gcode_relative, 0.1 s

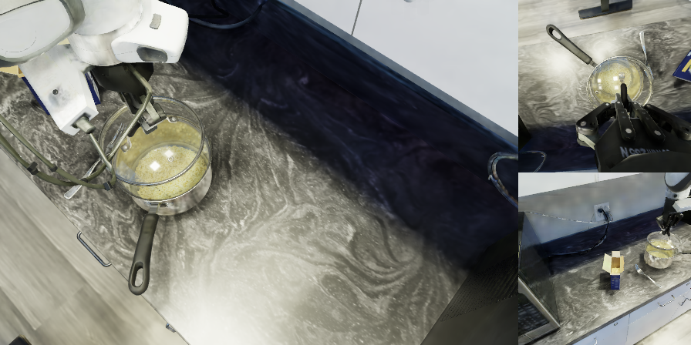R 697 -45 203, -1 0 -100, 21 98 0, 14. Camera 534 -402 722, 36 29 -89, 65 -76 1

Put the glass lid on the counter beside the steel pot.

G91 G1 X-0.3 Y-3.3 Z0.4 A0.0 B0.0 C0.0 S0.0
